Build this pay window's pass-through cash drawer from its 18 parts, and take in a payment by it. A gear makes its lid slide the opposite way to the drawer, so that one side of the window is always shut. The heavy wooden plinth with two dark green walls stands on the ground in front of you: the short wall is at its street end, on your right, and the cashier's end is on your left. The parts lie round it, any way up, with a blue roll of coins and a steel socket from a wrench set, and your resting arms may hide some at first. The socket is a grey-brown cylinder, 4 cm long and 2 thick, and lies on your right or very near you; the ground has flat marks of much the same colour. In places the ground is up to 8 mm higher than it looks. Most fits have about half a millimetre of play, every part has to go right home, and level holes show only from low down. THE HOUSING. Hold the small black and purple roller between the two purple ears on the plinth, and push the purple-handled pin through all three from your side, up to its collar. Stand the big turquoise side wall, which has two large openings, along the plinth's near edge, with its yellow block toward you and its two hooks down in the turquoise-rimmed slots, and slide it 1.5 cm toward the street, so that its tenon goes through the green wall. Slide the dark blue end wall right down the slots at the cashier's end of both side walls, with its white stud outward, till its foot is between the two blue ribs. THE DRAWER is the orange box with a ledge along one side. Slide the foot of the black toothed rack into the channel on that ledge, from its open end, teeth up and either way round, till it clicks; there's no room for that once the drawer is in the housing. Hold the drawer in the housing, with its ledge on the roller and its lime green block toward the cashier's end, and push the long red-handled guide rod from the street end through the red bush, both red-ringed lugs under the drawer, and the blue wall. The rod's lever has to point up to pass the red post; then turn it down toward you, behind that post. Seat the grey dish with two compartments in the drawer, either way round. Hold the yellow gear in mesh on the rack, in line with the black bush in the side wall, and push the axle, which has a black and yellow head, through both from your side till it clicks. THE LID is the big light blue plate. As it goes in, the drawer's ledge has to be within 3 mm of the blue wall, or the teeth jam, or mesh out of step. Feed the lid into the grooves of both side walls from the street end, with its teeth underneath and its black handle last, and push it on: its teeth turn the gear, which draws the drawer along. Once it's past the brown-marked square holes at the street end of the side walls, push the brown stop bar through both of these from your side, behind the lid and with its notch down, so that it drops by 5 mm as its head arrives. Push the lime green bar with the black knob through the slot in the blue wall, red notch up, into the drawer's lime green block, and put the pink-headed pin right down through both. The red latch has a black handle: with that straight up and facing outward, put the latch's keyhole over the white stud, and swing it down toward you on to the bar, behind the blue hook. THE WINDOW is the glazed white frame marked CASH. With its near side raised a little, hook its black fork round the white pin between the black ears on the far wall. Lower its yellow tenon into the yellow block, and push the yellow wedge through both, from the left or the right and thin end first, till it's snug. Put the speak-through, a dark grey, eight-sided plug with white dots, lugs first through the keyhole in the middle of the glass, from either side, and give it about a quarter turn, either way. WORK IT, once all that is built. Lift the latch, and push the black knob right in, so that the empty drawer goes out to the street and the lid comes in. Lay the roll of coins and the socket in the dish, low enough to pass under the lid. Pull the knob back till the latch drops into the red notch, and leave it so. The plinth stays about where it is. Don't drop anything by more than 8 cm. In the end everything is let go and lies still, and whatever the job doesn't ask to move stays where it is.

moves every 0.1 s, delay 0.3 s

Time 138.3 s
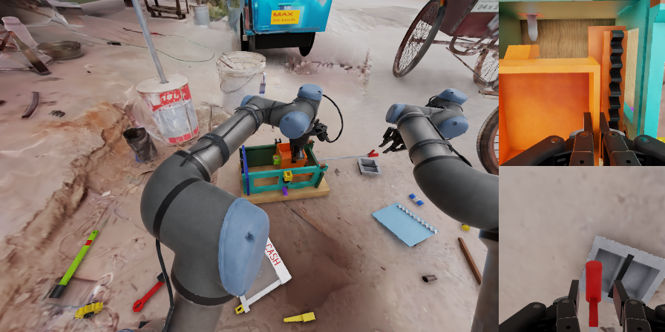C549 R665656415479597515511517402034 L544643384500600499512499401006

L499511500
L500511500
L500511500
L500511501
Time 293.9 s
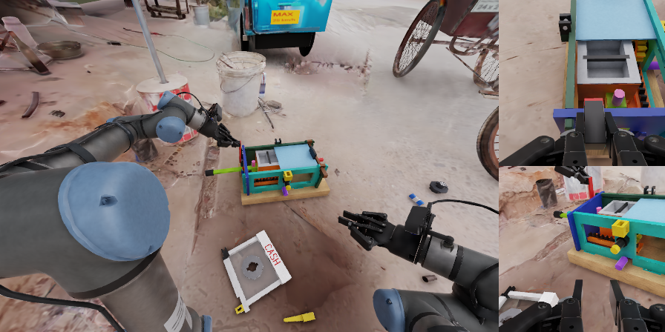C549 R565623309434538564574517566027 L481626397571570509512501401019

hold
hold
hold
L500501500500500495490
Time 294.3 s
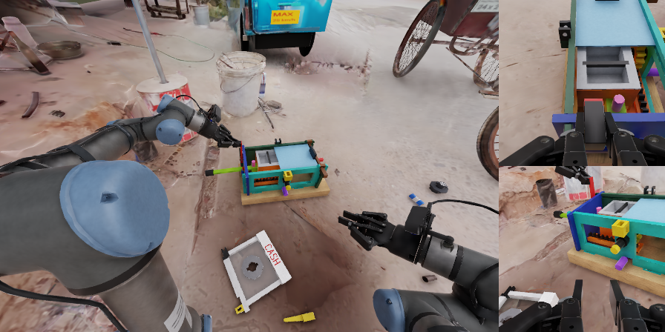C549 R565623309434538564574517566027 L482627397574567509512500401019

L500500500500500491490
L501500500500500492490
L500500500500500497490
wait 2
L501500497503500500490
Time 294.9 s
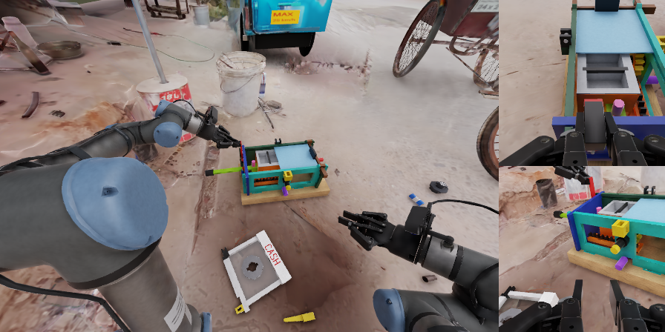C549 R565623309434538564574517566027 L482627398579561509512499401019

L502500494506500501490
L502500492509500501490
L502500492509500501490
L502501492509500501490
L501501492508500501490
